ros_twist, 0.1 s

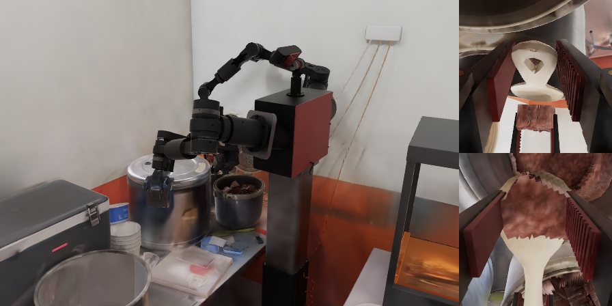R 528 -223 268, -1 -10 -100, -54 -84 9, 42. L 415 -155 229, 56 -48 -68, 55 83 -13, 31. Camera -763 1386 1045, 55 -76 -34, -81 -59 0

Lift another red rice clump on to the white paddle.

right_twist: {linear: {x: 0.000, y: 0.000, z: 0.000}, angular: {x: 0.00, y: 0.00, z: 0.00}}
right_gripper: {position: 0.043}
left_twist: {linear: {x: 0.017, y: -0.006, z: 0.009}, angular: {x: 0.00, y: 0.00, z: 0.00}}
left_gripper: {position: 0.000}
